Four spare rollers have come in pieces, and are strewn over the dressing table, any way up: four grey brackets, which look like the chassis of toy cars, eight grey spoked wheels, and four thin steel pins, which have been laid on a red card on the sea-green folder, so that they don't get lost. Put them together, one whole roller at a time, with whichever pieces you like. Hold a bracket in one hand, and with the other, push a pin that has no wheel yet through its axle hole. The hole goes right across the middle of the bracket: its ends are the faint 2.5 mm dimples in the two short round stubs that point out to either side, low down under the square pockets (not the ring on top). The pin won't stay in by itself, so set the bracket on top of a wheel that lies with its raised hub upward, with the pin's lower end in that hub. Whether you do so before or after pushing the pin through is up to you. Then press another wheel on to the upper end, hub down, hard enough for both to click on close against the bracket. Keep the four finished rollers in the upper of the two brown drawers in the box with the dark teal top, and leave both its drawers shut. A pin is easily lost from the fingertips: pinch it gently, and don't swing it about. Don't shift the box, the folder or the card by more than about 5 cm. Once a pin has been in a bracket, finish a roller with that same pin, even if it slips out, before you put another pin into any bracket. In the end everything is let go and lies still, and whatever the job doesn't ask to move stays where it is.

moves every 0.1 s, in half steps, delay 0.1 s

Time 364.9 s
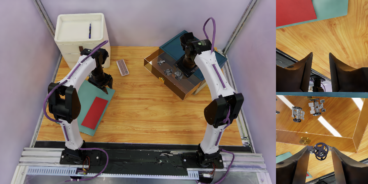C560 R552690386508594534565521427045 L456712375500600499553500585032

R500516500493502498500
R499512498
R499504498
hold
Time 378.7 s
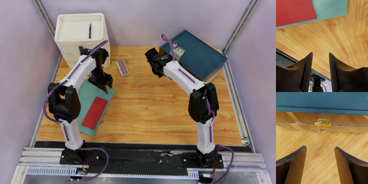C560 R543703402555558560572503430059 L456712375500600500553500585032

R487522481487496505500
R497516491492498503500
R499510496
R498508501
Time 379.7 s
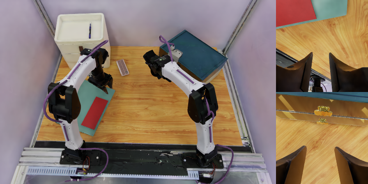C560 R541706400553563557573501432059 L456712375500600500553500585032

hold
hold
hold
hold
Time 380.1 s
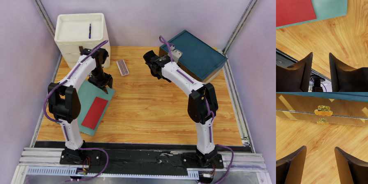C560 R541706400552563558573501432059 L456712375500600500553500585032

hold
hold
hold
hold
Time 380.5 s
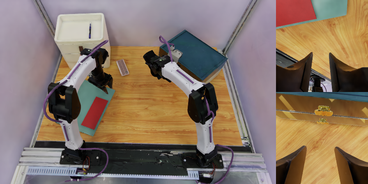C560 R541706400552563558573502432059 L456712375500600500553500585032

hold
hold
hold
hold
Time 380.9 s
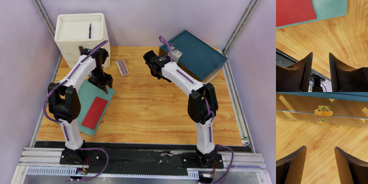C560 R541706400552563558573501432059 L456712375500600500553500585032

hold
hold
hold
hold
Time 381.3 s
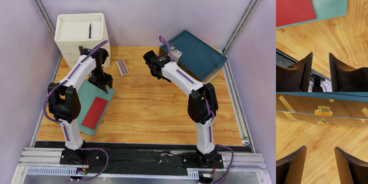C560 R541706400553562558573501432059 L456712375500600500553500585032

done
